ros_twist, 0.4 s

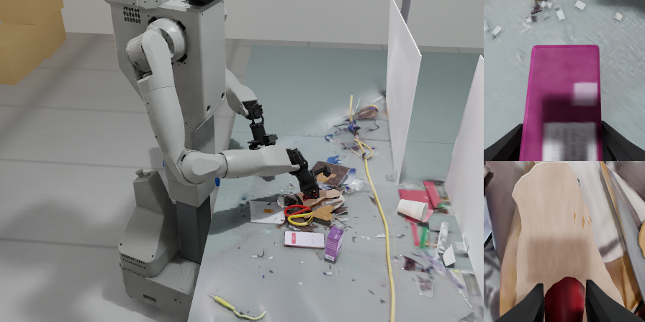R 561 57 35, 45 23 -86, 44 -90 0, 31. L 294 153 83, 41 -22 -88, -49 -87 -1, 57. Base. Head 0 57. Camera 985 -1530 1310, -36 74 -56, 90 43 0

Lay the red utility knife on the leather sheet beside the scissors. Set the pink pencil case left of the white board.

right_twist: {linear: {x: -0.003, y: 0.001, z: -0.005}, angular: {x: -0.02, y: 0.01, z: 0.00}}
right_gripper: {position: 0.017}
left_twist: {linear: {x: -0.053, y: -0.084, z: -0.037}, angular: {x: 0.00, y: 0.02, z: 0.00}}
left_gripper: {position: 0.045}
cmd_vel: {linear: {x: 0.000, y: 0.000}, angular: {z: 0.000}}
head: {pan: 0.00, tilt: 0.00}
